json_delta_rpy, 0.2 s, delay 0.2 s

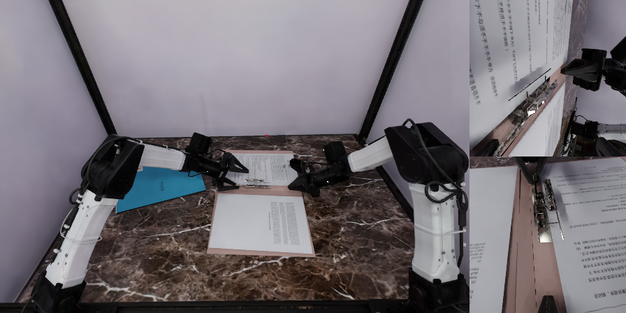R 410 -188 14, 15 83 -54, 98 -19 -2, 0. L 422 -4 50, -5 -91 -41, 2 -41 91, 80. Camera -185 2 657, 77 1 -64, 0 -100 -2

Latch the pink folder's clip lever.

{"left": {"position": {"x": -0.2, "y": -1.2, "z": 6.5}}}
